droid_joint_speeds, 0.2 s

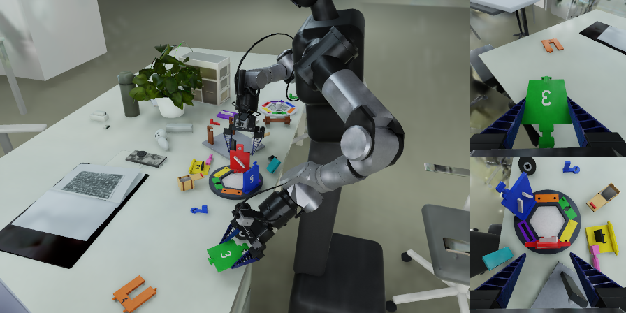R joints -40 -34 51 -109 -56 72 -121, 274 18 83, -4 50 -86, 100 9 1, 92. L joints 41 55 -20 -113 -48 50 -39, 173 516 52, 63 54 -56, 69 -72 9, 79. Camera -52 1177 834, 25 -80 -54, -96 -29 0

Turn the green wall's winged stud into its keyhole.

[0.00, 0.00, 0.00, 0.00, 0.00, 0.00, 0.00, 0.10, 0.22, 0.40, 0.30, -0.95, 1.13, -0.10, -0.17, 0.38]
